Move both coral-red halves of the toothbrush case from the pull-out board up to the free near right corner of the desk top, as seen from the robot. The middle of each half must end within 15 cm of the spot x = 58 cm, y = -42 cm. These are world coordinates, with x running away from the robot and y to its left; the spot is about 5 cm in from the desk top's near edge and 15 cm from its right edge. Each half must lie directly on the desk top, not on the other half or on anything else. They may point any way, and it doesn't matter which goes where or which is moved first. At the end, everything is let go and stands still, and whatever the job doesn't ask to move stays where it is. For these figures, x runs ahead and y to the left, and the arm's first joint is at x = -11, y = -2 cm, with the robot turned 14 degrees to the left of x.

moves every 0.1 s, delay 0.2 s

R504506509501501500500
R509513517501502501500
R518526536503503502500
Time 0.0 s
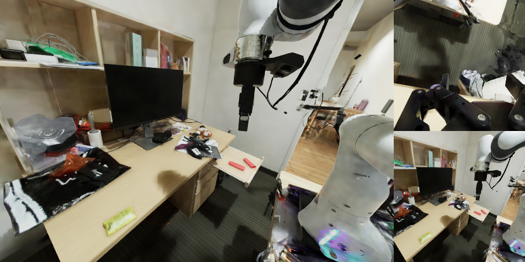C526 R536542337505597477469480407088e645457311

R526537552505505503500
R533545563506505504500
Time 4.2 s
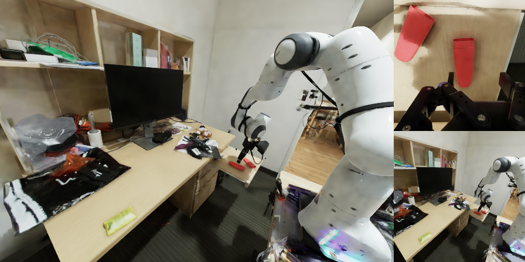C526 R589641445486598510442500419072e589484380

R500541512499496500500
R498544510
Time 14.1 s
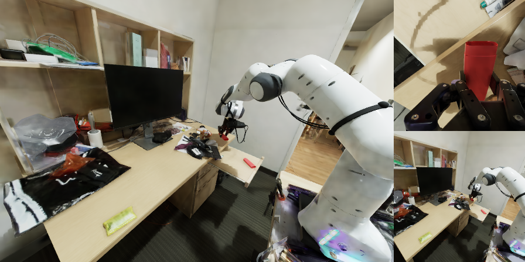C526 R565627504492598518404497471040e576509388

R494510518498503496490
R497502510499502496490
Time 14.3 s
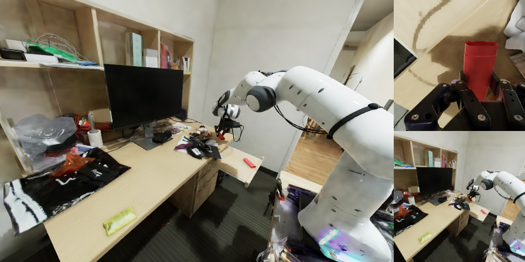C526 R561631510493598518403497475040e577518390

R498495504498502496490
R497493501498502496490
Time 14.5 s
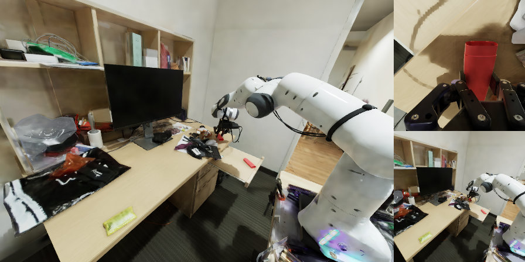C526 R561634513493598518403497476040e578524392

R498493499498502496490
R498495498498502497490
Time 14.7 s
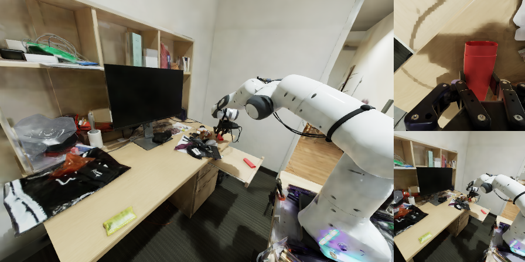C526 R560634514493598518403498476040e579525393

R499498498499502497490
R500501497
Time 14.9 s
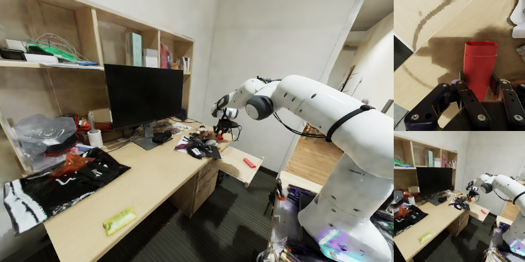C526 R560633514495598517403499476040e579525393

R500502498
R500502498
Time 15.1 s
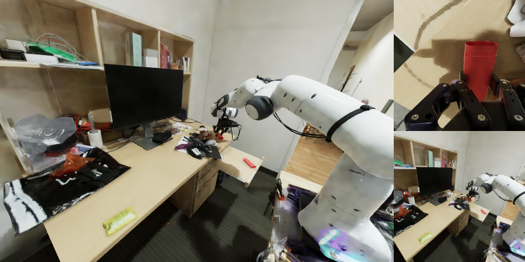C526 R560632514496599516403500477040e579525393

hold
hold
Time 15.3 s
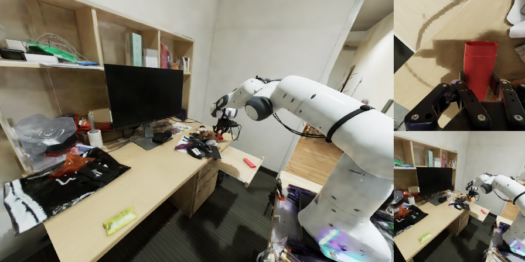C526 R560633514497599516403501478040e578526392

R501498500
hold
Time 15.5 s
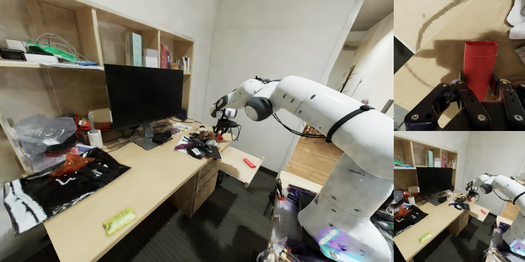C526 R560633513497599516402501478040e578526392

hold
hold
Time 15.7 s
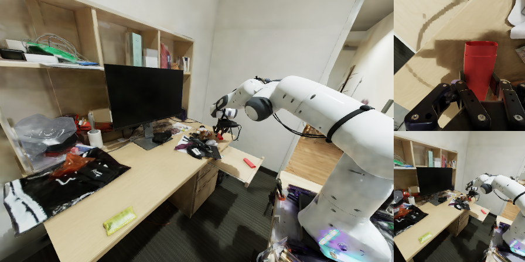C526 R560633514498599516402501478040e578526392

R499506501
R499513502
R499518502
R498522503
R498520505
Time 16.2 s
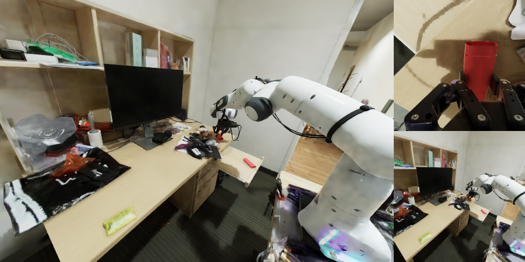C526 R560634513498599516402502478040e578527392

R497516506
R497510507
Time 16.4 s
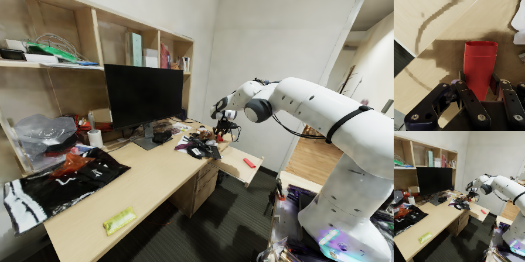C526 R560636512499599515403502478040e578528392

R497506508502500503490
R497504507502500503517
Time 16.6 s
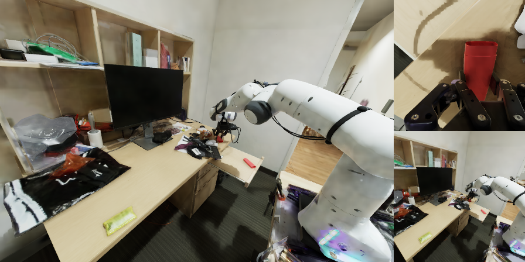C526 R560639512499599515403502478040e578530393

R497503507501500503517
R497502506501500502517
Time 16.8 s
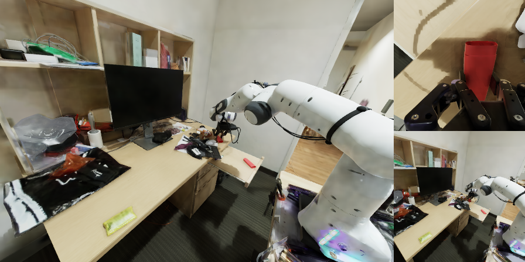C526 R560639513499599515403502478040e578530393

R497500506501500502510
R499489502
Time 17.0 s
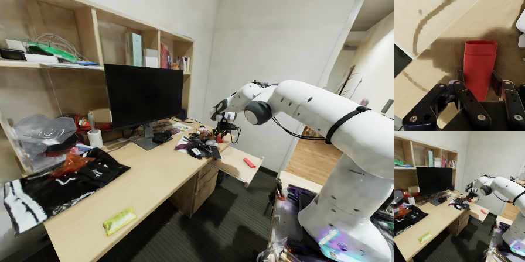C526 R560639513498599515402502478050e578530393

R500478499
R510459486
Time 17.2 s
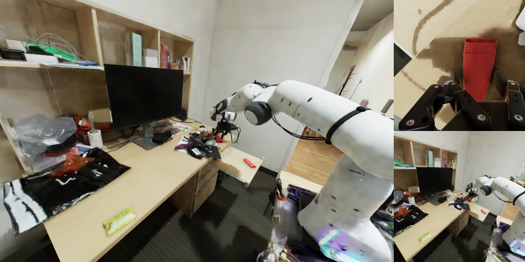C526 R560639513498599516402502478057e579531393

R520443472
R538446450500498501500
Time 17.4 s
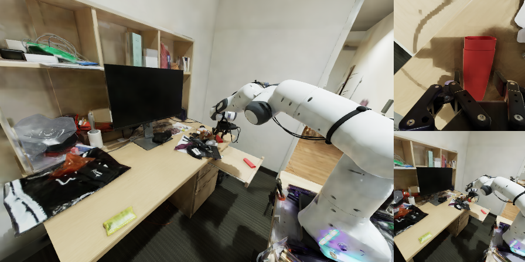C526 R560637514498599517402501478056e579529393

R551456429500496501500
R560474413499495501506
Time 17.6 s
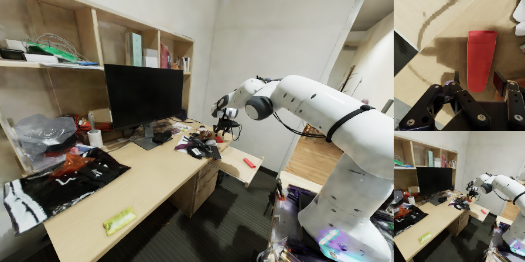C526 R563630514498598519402502479056e578522392

R568492397497496502506
R574507388496496502510
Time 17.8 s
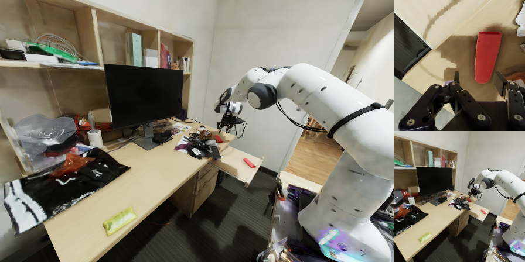C526 R569621512497597522403503477057e577511388

R574510387497496502505
R568502395499494502509
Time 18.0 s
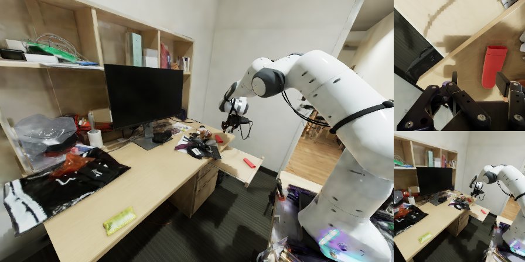C526 R578619502497597522403503476063e578500385

R562493403501494503505
R559493411502494504500
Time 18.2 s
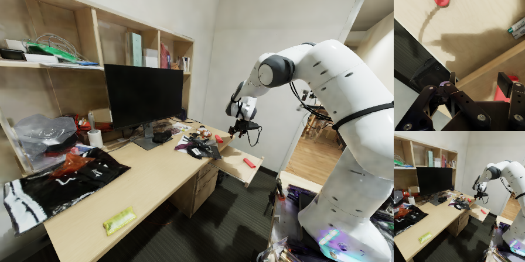C526 R591623489498598521403503475068e581492382

R558497415503494504500
R547519434503493504500
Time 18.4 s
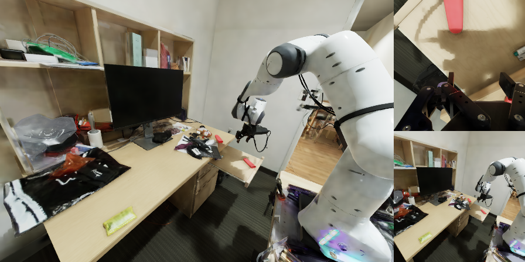C526 R601624477497598521404503473072e586485380

R536539453503493503500
R520544475502495501500
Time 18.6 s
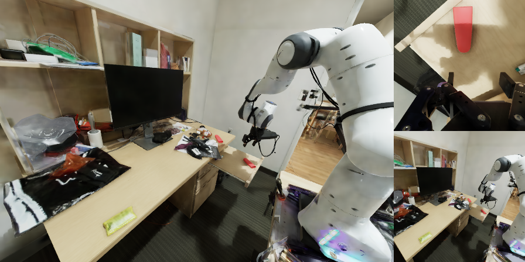C526 R609626466495597522404501471072e594480379

R509545490501496499500
R502532500501498498500
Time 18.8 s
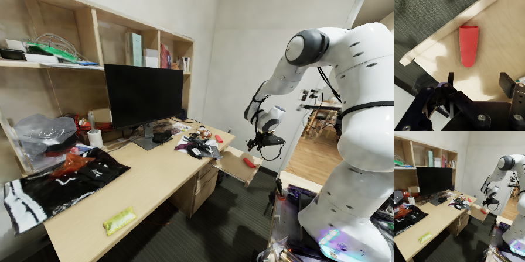C526 R614631459491597524405499469072e601480381

R498520504501498498500
R499510503
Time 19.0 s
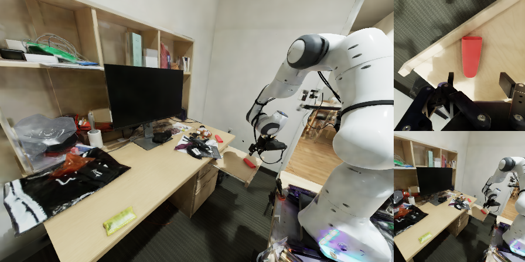C526 R616637457490597523405498468072e604483384

R501503502
R503500500
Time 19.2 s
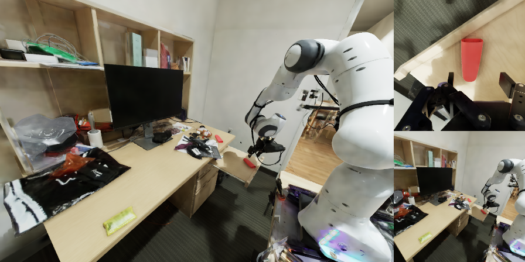C526 R615640458490597523406498467072e605485387

R504500499
R503501498
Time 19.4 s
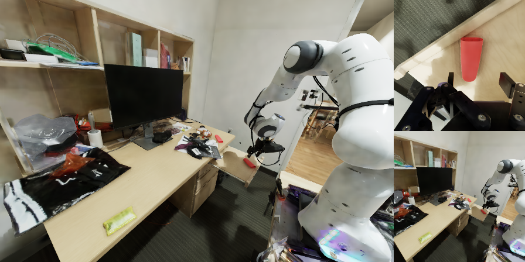C526 R615640458490597523406499467072e604486387

R502501498
R502501499
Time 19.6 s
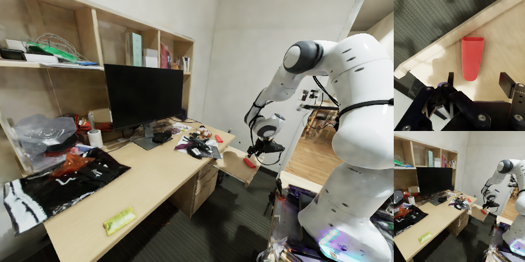C526 R615640458491597524406500467072e604486387

hold
hold
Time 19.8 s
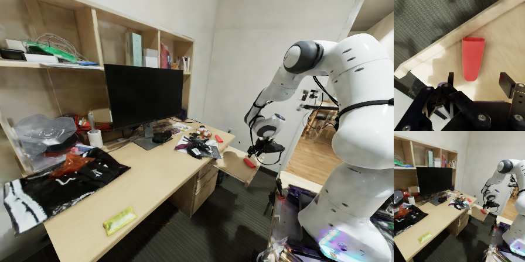C526 R616640458491597524406500466072e605486387

hold
hold
